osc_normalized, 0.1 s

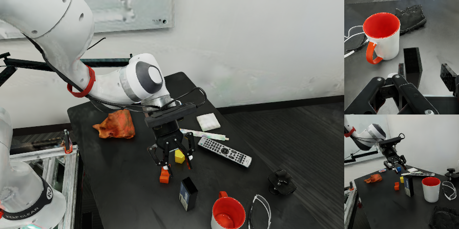R 437 -20 160, 18 -75 -63, -98 -20 -4, 56. Camera 342 -359 784, 14 66 -74, 98 -20 0

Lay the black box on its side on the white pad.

[0.004, -0.002, -0.007, -0.007, 0.005, 0.009, -0.29]
